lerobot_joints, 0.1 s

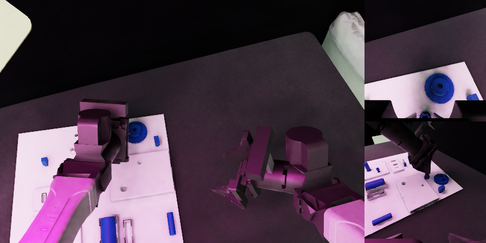R joints -4 79 38 2 -49 -32, 335 -159 108, 56 72 -42, 79 -61 0, 73. L joints -22 122 86 -8 0 0, 499 43 46, 66 -28 -69, -39 -92 1, 26. Camera 158 -2 769, 44 -15 -89, -32 -95 1
{"right_j1.pos": -3.8, "right_j2.pos": 78.9, "right_j3.pos": 38.3, "right_j4.pos": 1.5, "right_j5.pos": -49.0, "right_j6.pos": -31.8, "right_grip.pos": 99, "left_j1.pos": -22.4, "left_j2.pos": 122.5, "left_j3.pos": 86.3, "left_j4.pos": -7.5, "left_j5.pos": 0.5, "left_j6.pos": 0.1, "left_grip.pos": 35}

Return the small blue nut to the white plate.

{"right_j1.pos": -3.8, "right_j2.pos": 78.9, "right_j3.pos": 38.3, "right_j4.pos": 1.5, "right_j5.pos": -49.0, "right_j6.pos": -31.8, "right_grip.pos": 100, "left_j1.pos": -21.8, "left_j2.pos": 113.9, "left_j3.pos": 82.0, "left_j4.pos": -6.8, "left_j5.pos": 0.2, "left_j6.pos": -0.2, "left_grip.pos": 36}
